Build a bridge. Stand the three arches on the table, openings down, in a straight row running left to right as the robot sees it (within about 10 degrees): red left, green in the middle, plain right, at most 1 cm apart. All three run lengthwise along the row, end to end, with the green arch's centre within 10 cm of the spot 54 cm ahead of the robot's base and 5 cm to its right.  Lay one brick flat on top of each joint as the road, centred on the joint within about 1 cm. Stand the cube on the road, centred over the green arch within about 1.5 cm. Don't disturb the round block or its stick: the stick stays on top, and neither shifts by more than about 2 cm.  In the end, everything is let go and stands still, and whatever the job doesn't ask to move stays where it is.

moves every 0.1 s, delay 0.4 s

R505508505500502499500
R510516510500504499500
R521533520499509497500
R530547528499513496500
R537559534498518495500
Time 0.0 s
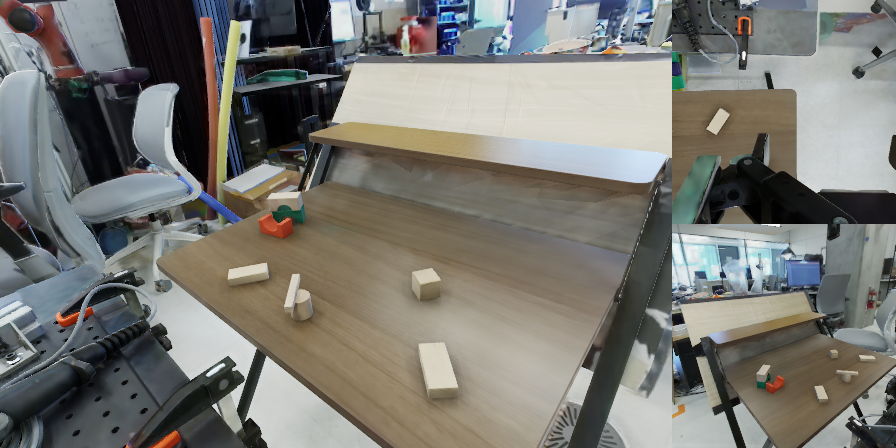C526 R429477383472596503431478569089e385396280

R541565537497521494500
R542568537496524493500
R542567538495525493500
R542565539495526492491
R542564541495527492491
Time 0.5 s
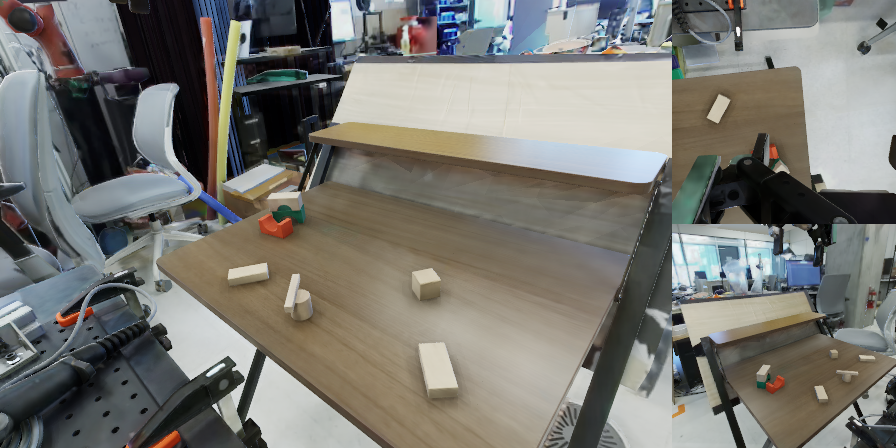C526 R437491391476597507440480577089e391398287

R541565542495528493489
R540566543494528493500
R539568542494526494492
R539569541494525494500
R537566537494523494495
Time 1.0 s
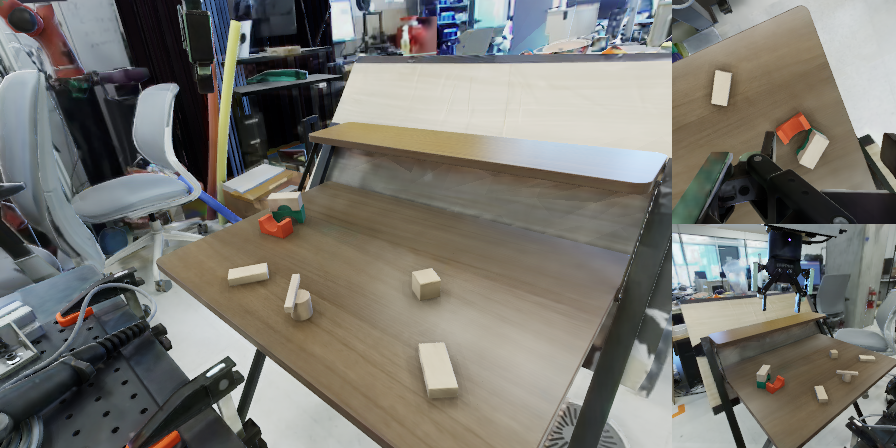C526 R451517403488599508467488594079e403404303

R534562534495520495500
R529554529496516495500
R524548525496514496500
R519538519497510496500
R515531515498508496500
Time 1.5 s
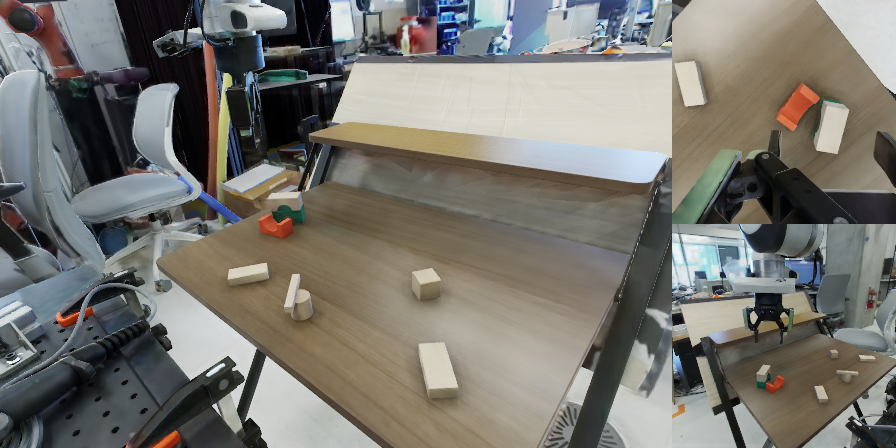C526 R462542415495600504497496600070e414418321

R511519511499505496500
R509509507499503497500
R508502505499502497500
R507498504499501497500
R506498504499501497500
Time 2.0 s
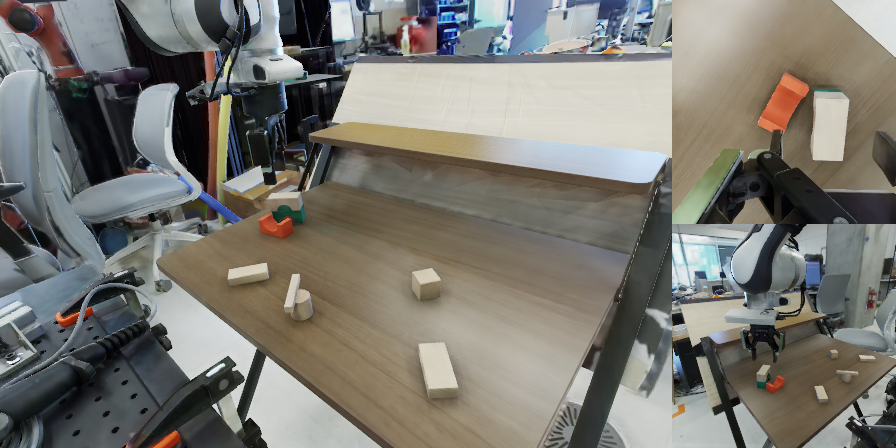C526 R468559421497600501511500599070e418431332

R505499503499501497500
R504500502
R502501501
hold
hold
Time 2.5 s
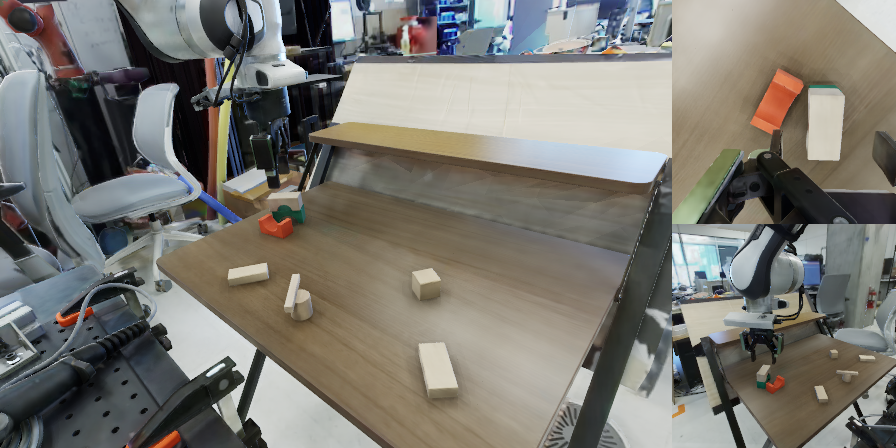C526 R469561422499600501513499599070e419433333

hold
hold
hold
hold
R501506502
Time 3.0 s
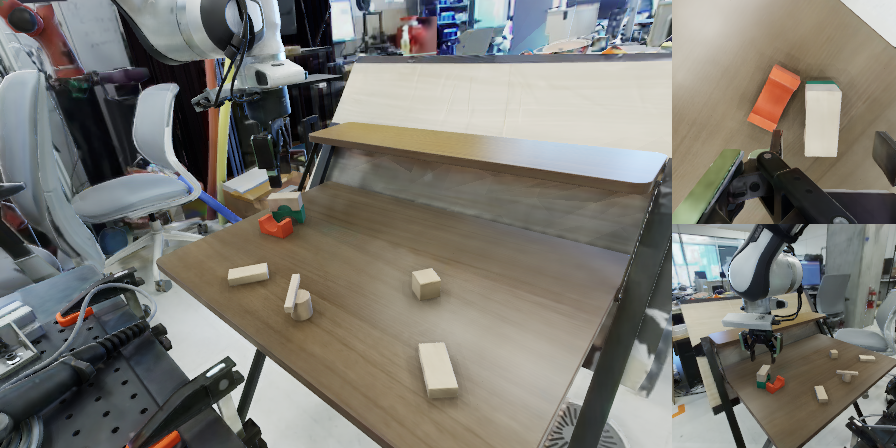C526 R470561422500600500513500599070e418434334

R502513505
R502520505
R501524504500499501500
R500524502
R500522502
R500518501
R500514501
R500508501
R501504502
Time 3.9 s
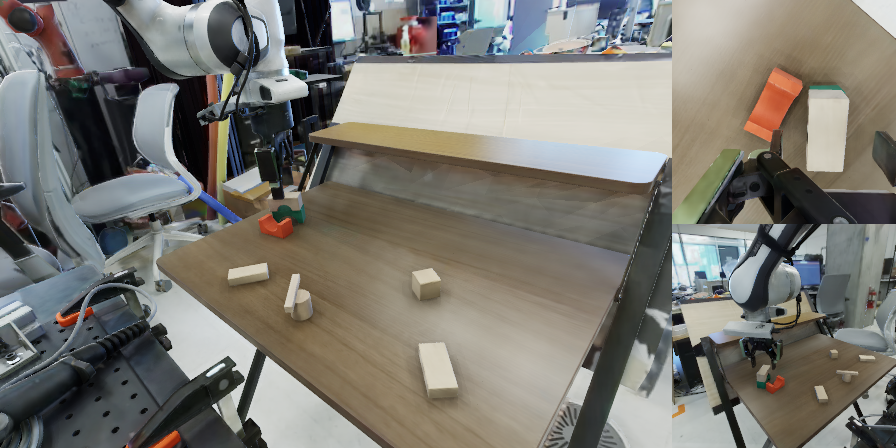C526 R470568422500600499513501599070e419438336

R501501502
R501500502
R501500502501499500460
R501500502501499500460
R501500502501499500460
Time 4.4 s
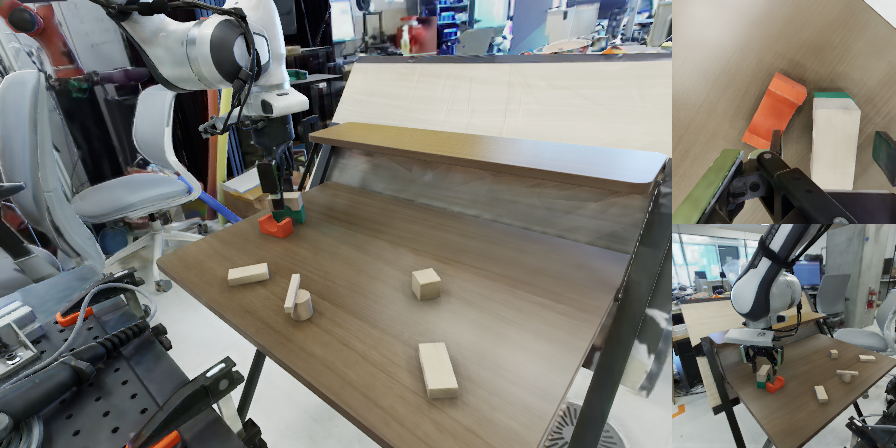C526 R469572422499600498513502599070e420440337

R501501501501499500460
R500501501501499500460
R500501500501499500464
R499501499500499500471
R499501499500499500471
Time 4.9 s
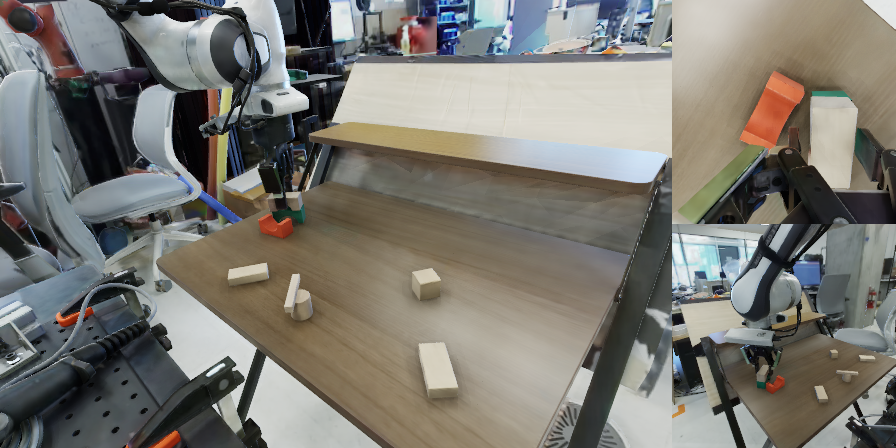C526 R469572422500600499513501599042e420440337

R499501499500500500471
hold
hold
hold
hold
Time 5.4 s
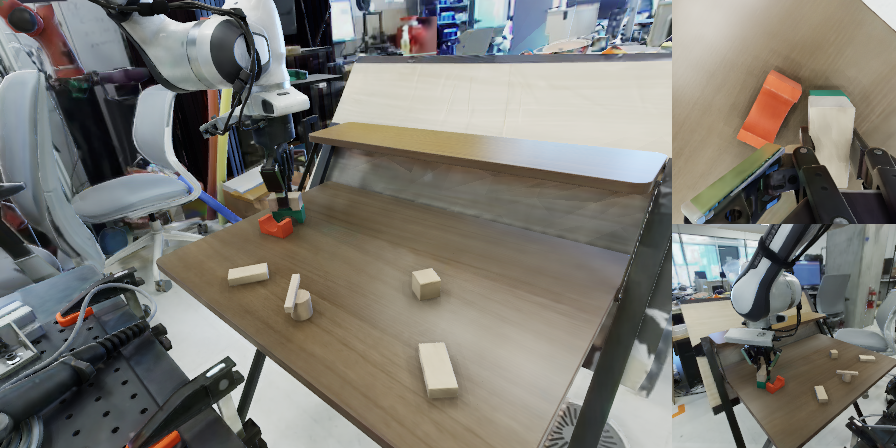C526 R470572423500600500512500599030e420440337

R499490498
R499479498
R507477486500504500490
R514475473500507500490
R519476461500510501490
R521480455500513502490
R520483453501516502490
R518486454501517502490
R510487465501514502490
R509488466501515502490
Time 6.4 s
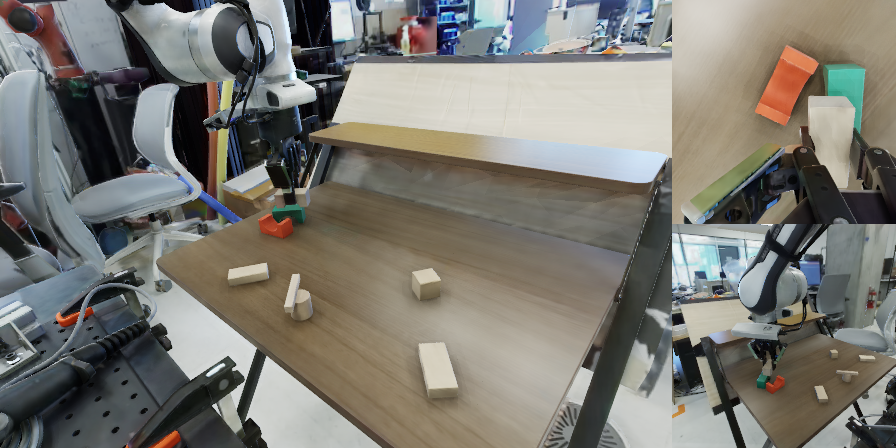C526 R475568417502600499516500599030e420437335

R510489466501517502490
R514490461501519502490
R510490469501516501490
R512491467502516501490
R512492466502517501490
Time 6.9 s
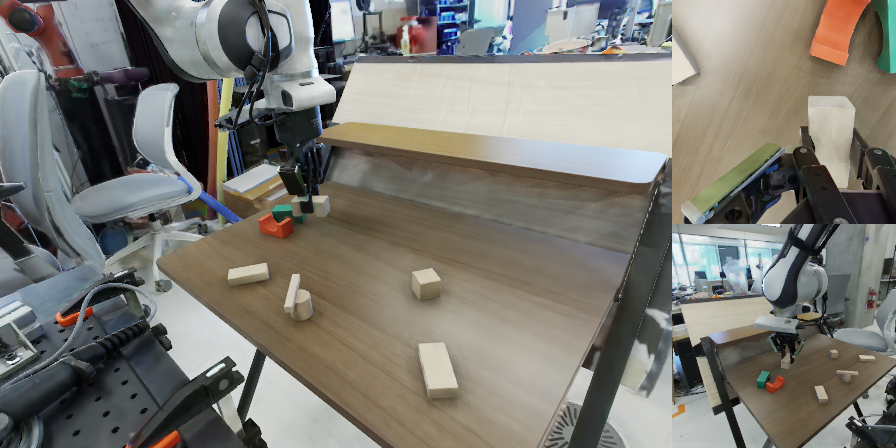C526 R485567402501600499531501595030e423432329

R515493462502519502490
R511492470502516502490
R512493469502516502490
R512495469502517501490
R515497465502518501490
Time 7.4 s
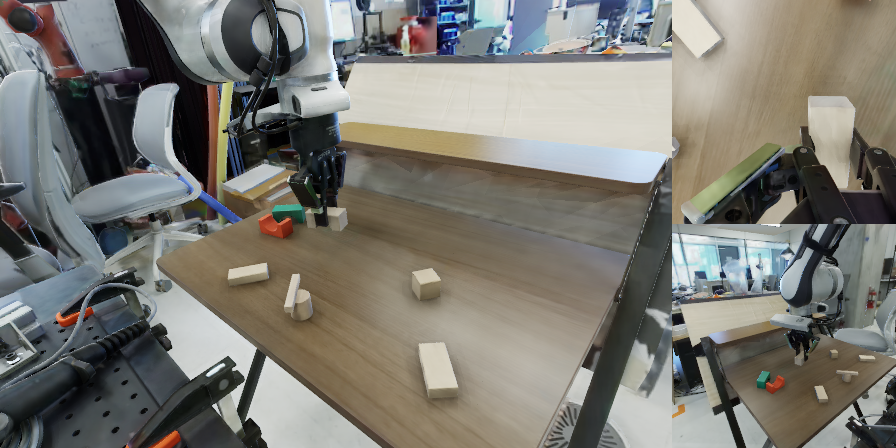C526 R492568389501600499547501588030e425429326

R509496474502514501490
R509499475502513502490
R509501477502512502490
R509503478502512501490
R507502484501510501490
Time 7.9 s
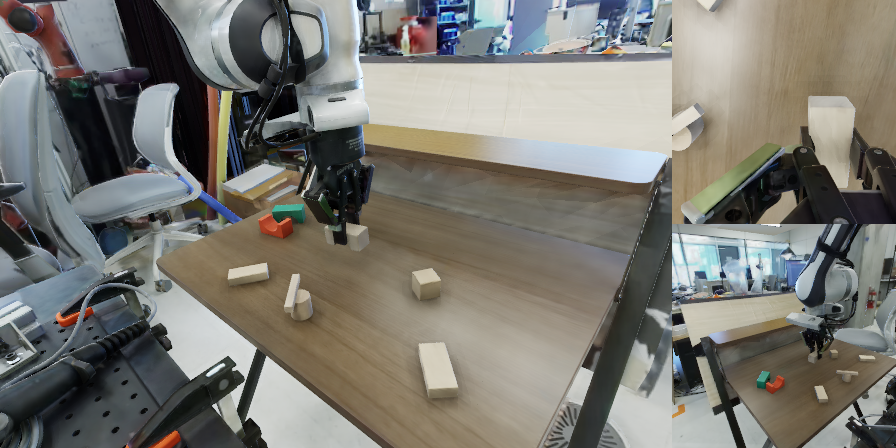C526 R500570376501600499561500579030e427429323

R503506491501508501490
R500510497502507501490
R499512500502506501490
R499512501502506501490
R499509501502506501490
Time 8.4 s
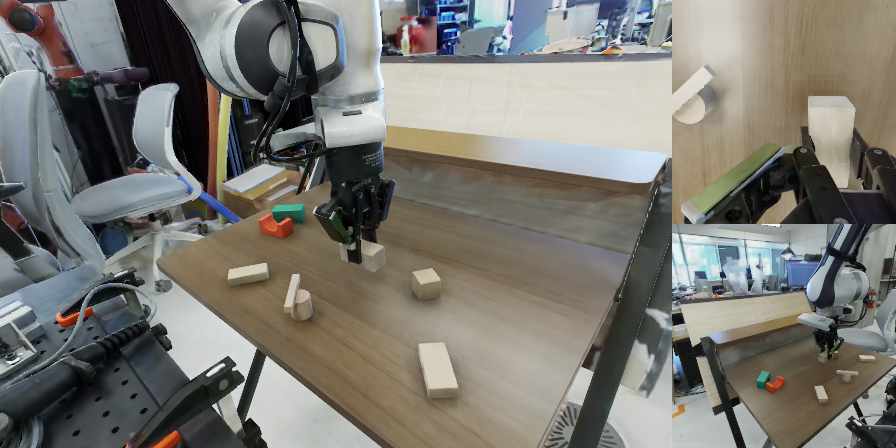C526 R505572366501600498569501573030e430429320

R499507503502505501490
R499506504502505501490
R498506505502505501490
R498506506502504501490
R498504506502504502490
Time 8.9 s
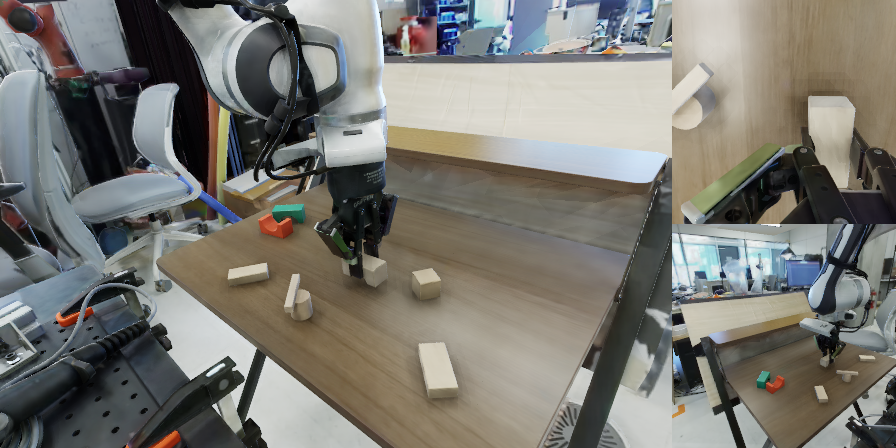C526 R505577365501600498570500571030e431431321

R498501507502504502490
R499499507502504502490
R499499507502504502490
R499499507502504502490
R499499507502504502490
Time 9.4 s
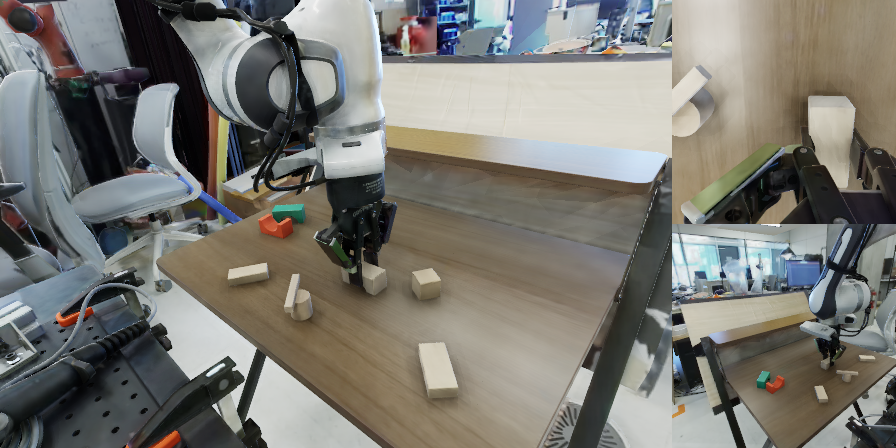C526 R504579364501600498571500571030e432433322

R499499506502503501490
R500499504
hold
hold
hold
hold
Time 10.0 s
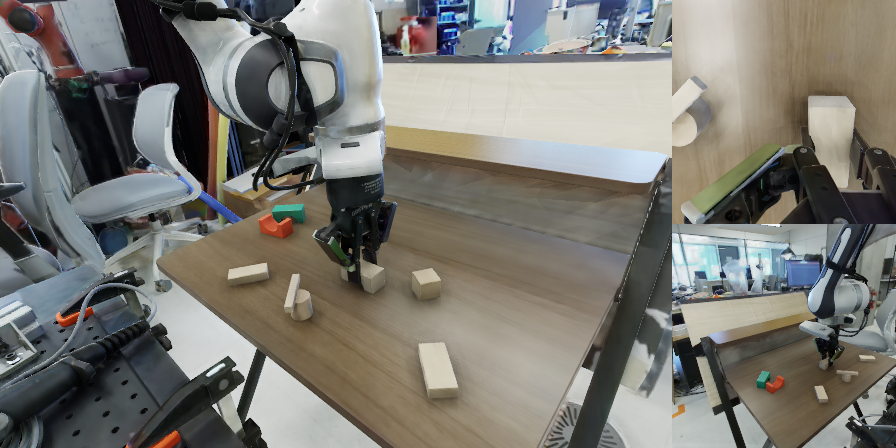C526 R504579366500600500572500569030e432433322

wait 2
R499499499499500501540
R499498499499500501540
R500489500500500500539
R500480499500500500530
R492466510500496500521
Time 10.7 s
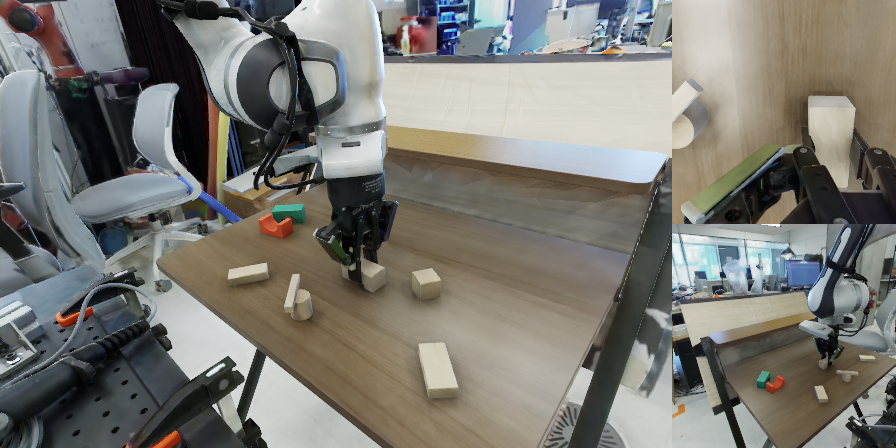C526 R504579366500600500573500568030e432433322

R484453521499491500512
R472452538499485500500
R462457550499480499500
R456469556498476499500
R455480557498473498500
